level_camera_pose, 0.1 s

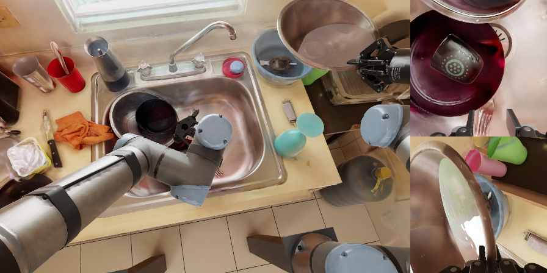R 395 495 405, -31 71 63, 32 70 -64, 11. L -2 746 237, -8 98 15, 58 -8 81, 39. Camera 895, 0 93 37, 100 0 0
R599624351469571563532570436011 L499686309492598515558492581039

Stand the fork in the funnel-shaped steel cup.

R599624351469571563532570436000 L512705303494600505578502563039
